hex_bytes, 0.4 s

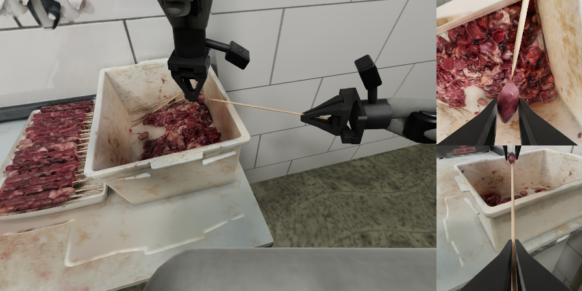R 180 278 350, -95 23 22, 23 0 97, 3. L -56 255 403, -4 100 0, -8 0 -100, 20. Base. Camera 487, 0 72 70, 100 1 0

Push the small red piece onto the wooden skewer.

800800800800800800FFF8FB8378027F7807819DA9800800800
